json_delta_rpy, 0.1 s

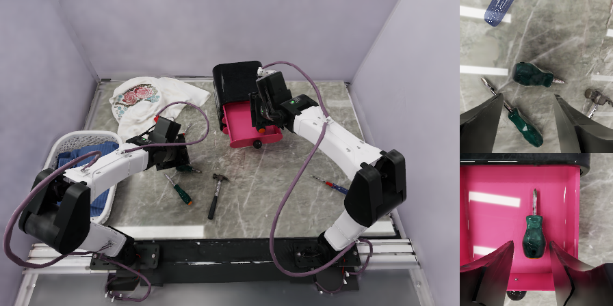R 397 -116 196, 69 12 -71, 17 -99 0, 46. L 297 168 78, 50 -8 -86, 13 -98 17, 61. Camera -123 9 860, 50 -2 -86, -2 -100 2

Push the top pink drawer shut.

{"right": {"position": {"x": -0.8, "y": 0.0, "z": 4.2}}, "left": {"rotation": {"roll": 0.1, "pitch": -0.1, "yaw": -0.8}, "grip": 0.74}}
